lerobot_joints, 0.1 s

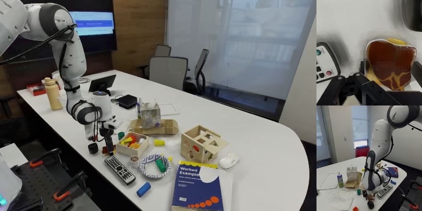R joints 20 54 -2 -124 27 178 18, 470 113 6, 0 0 -100, 45 89 0, 73. Camera 34 -595 659, 70 57 -43, 63 -78 -1
{"j1.pos": 20.4, "j2.pos": 54.2, "j3.pos": -2.1, "j4.pos": -123.9, "j5.pos": 27.1, "j6.pos": 178.0, "j7.pos": 17.7, "grip.pos": 83}

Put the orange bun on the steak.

{"j1.pos": 21.8, "j2.pos": 47.4, "j3.pos": -3.4, "j4.pos": -129.1, "j5.pos": 27.3, "j6.pos": 175.8, "j7.pos": 17.9, "grip.pos": 82}
